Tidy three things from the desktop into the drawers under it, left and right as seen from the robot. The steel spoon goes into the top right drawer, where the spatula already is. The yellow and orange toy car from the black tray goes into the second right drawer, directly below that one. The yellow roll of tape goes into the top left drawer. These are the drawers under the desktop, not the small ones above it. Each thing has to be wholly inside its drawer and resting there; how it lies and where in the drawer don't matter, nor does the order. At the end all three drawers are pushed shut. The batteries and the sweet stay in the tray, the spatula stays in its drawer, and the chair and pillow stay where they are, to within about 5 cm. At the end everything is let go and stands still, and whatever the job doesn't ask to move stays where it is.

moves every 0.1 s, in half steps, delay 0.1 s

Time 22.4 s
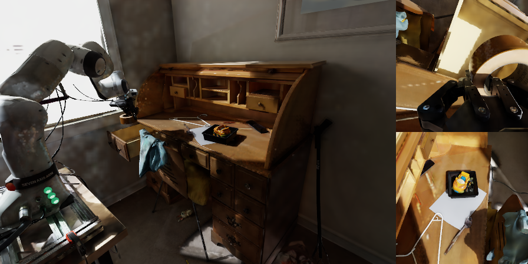C523 R372612584509597524407500537026e375507458

R465634552
R487652550
R499658550506504499490
R504658552508504499490
R502644552508504499490
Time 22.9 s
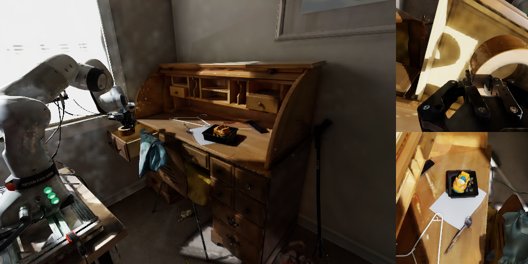C523 R368641584509597520407501538026e370525465

R500632552508502499490
R498602553508502499490
R497578551508500499490
R497552547508500499490
R498534540508500499490
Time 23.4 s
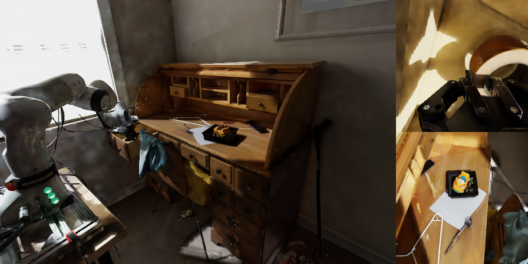C523 R368663587510597521408501538026e367546466

R498518534
R497508530
R497500526
R494496523
R494496517
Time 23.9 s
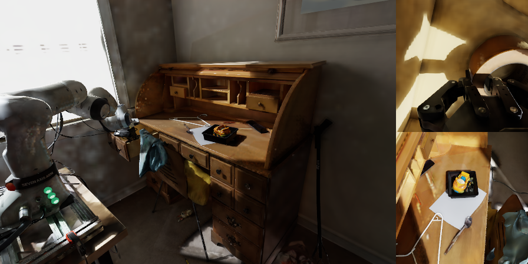C523 R369666589510596524407501538026e365554466

R494496515
R495494513
R495494513
R498490518
R502488518
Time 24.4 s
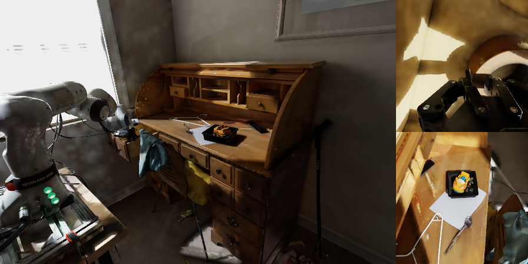C523 R367667589510597523407501538026e364556465

R504488518
R508488517
R512488515
R511488511
R511488509
